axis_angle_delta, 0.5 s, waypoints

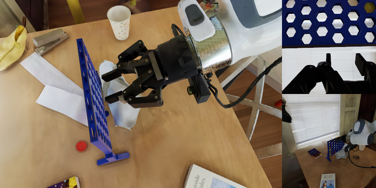R 646 -86 270, 81 -46 -36, 50 86 2, 47. Camera 714 81 587, -30 -32 -90, -73 68 -1

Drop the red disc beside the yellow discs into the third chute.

position: -4.5 2.0 1.3; rotation: 0.43 0.90 0.10 15.8; gripper: 4.7
